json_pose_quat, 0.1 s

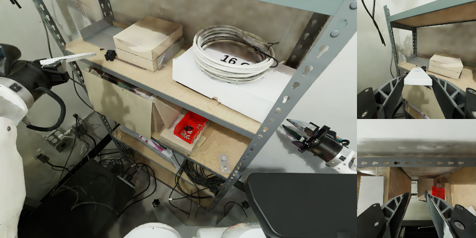R 403 -243 271, 75 67 0, 0 0 -100, 34. L 413 488 531, 98 3 -21, 3 -100 0, 46. Camera 21 159 800, 61 1 -79, 1 -100 0
{"right": {"position": [0.403, -0.243, 0.271], "rotation": [0.646, -0.644, 0.289, -0.289], "gripper": 0.034}, "left": {"position": [0.413, 0.488, 0.531], "rotation": [0.009, -0.778, -0.012, -0.628], "gripper": 0.046}}

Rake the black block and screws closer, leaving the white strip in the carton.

{"right": {"position": [0.403, -0.242, 0.271], "gripper": 0.035}, "left": {"position": [0.400, 0.488, 0.502], "rotation": [0.009, -0.764, -0.012, -0.645], "gripper": 0.002}}
